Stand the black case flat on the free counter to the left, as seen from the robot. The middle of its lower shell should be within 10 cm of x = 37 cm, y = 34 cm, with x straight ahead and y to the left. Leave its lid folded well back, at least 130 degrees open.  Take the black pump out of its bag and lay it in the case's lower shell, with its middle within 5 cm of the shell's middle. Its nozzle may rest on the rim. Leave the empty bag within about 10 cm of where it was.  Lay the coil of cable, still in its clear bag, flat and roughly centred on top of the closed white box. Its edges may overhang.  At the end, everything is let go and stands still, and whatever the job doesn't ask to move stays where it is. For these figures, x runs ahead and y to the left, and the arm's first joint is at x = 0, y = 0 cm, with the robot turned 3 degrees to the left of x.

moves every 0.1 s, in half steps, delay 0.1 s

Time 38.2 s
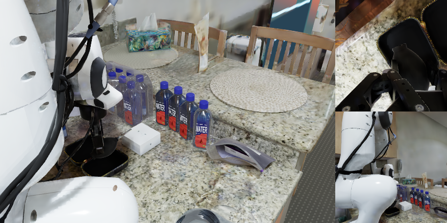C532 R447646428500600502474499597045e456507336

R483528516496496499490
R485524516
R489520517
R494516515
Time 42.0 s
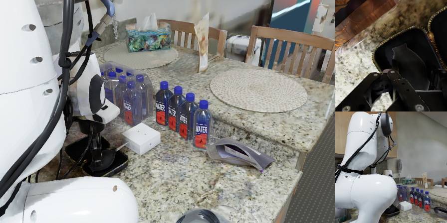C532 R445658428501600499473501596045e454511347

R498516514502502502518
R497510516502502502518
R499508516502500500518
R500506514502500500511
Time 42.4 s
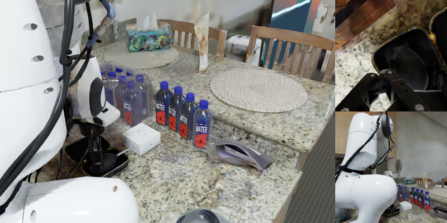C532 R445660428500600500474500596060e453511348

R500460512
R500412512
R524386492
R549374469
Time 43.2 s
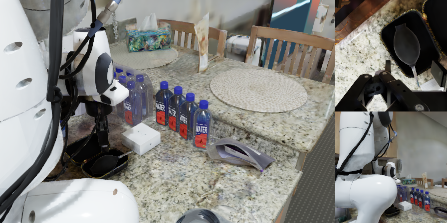C532 R455642425499600502476498597062e458505331

R566504440496494497500
R570502444499494496500
R578500442499494496500
R564498453
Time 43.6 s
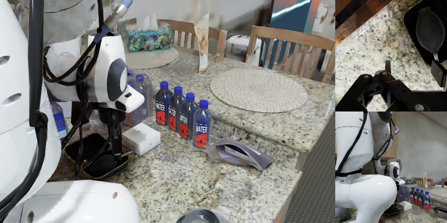C532 R465643417499600500475500597062e461504325

R566498452500496498495
R571498450500496498495
R580500444
R566500456
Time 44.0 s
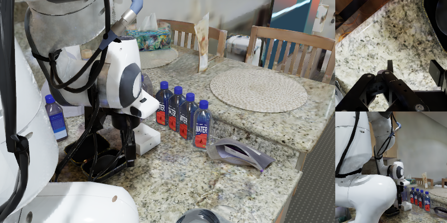C532 R473643411499600499475500597057e462504321

R566500454
R568500452502494498500
R579502446502494498500
R566500456
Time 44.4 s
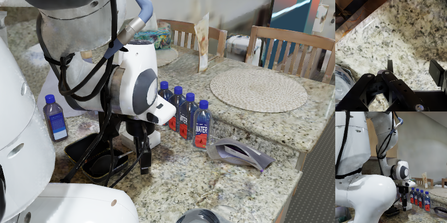C532 R483643404499600499475501597057e464503316

R566500456
R568500454503496496500
R577502447
R563502457
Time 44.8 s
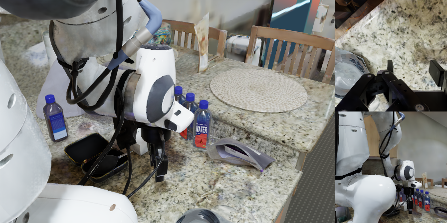C532 R495643397499600499475501597057e465504312

R566502456
R568502456
R572504453
R563504457
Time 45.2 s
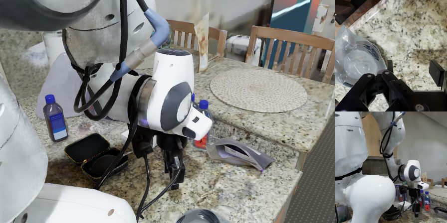C532 R503644391499600499475500597057e466504309

R550514467502496498495
R536524475502494498495
R529530480500494498500
R527532484
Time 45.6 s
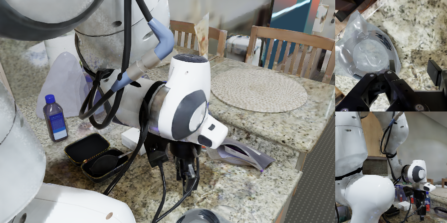C532 R510645386499600501475499597052e467504309

R527532486
R524530488
R524528490
R522526489
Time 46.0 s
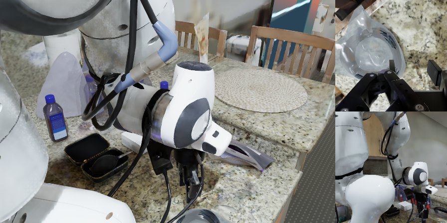C532 R512648385499600501474499597052e468504311

R522526489
R519522493
R515518494
R513514496
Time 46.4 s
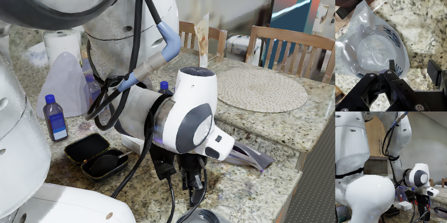C532 R513650384499600500474500596052e469504313

R511510498
R510508500
R510508500
R508508499
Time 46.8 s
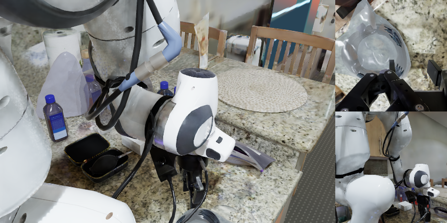C532 R514651384500600500473500596052e469504314

R504506501
R502504502
R499500506
R499498506
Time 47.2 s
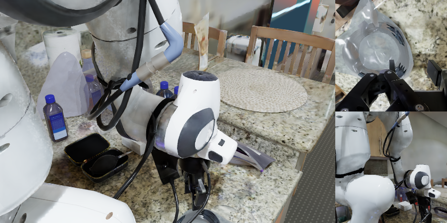C532 R515652383500600500473500596052e469504315

R499498506
hold
hold
hold
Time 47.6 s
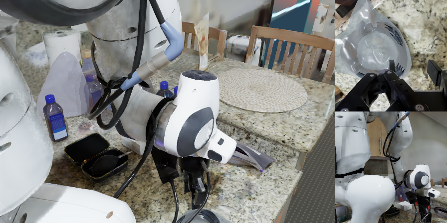C532 R515652384500600500473500596052e470504316

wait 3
R496528497
R495558495
R495558495
R497568491
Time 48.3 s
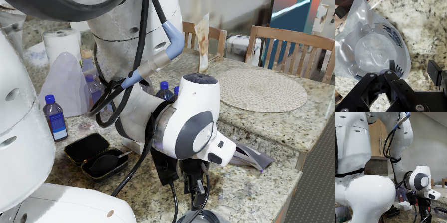C532 R514656384499600501474499597052e470505321

R499570492
R501560494
R503550494
R503534496499498496460
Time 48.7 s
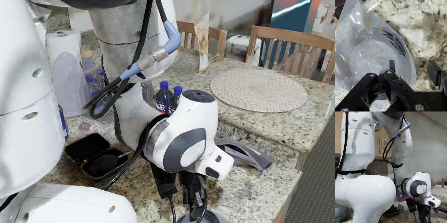C532 R514665383499600500474499597052e471507332

R502518502500498498460
R499508504500498498460
R499502504502498498461
R499500504502498498471
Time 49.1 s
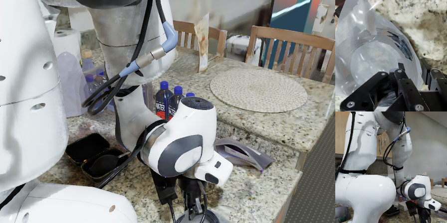C532 R514667383500600500474500597019e471508337

R497500504502498500481
R498462502500498500486
R498424500500498500486
R498388498502500500486
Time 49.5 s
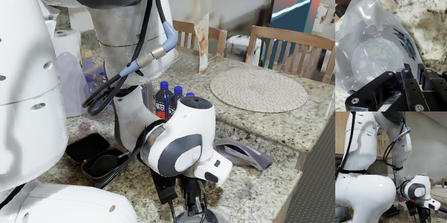C532 R515666384501600499471502596013e471507333

R492360497504504503490
R489384494505506505490
R492420489504506503490
R493458483
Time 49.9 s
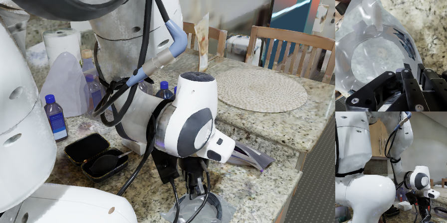C532 R515650386500600502472499596013e470504317

R493484479
R493494479496504501490
R495496479494504501490
R497492483
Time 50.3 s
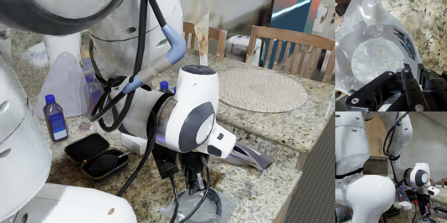C532 R514649385500600501473499596013e470504312

R500492490
R499492496
R498496498
hold
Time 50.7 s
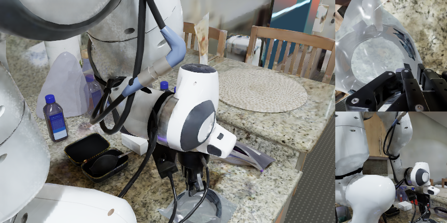C532 R514648383500600500474500596013e469504310

hold
hold
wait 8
R485500528500488500490
R471500552500478500490
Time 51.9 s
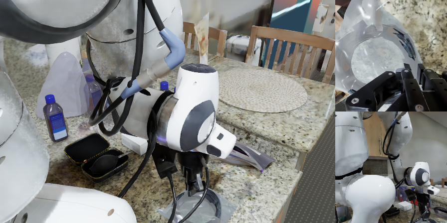C532 R514648383500600500473500596013e469504310

R457500578500468500490
R464500571500474500490
R463502577500472500490
R461502581500470500490
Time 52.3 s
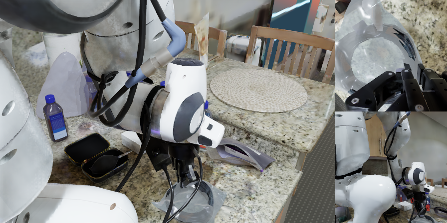C532 R508647392500600500461500592013e469504314

R455502592500466502490
R463502577500474502490
R463504579500472502490
R461504581500470502490
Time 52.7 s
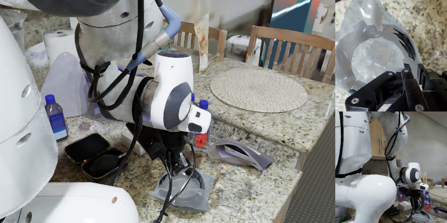C532 R502647402501600500448500586013e468504321

R453502590500466502490
R460502575500474502490
R458504576498472502490
R455504580498470502490
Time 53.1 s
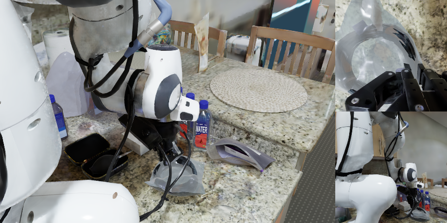C532 R496647412501600501437500578013e467505328

R449502589497466504490
R458502576497472504490
R455504578497472504490
R453504582498470502490
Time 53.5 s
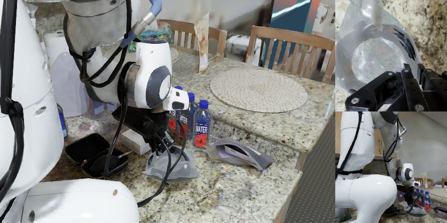C532 R491646421501600501428500569013e464506334

R447504591499466504490
R454504576499472504490
R451506577497472504490
R449506581497470504490
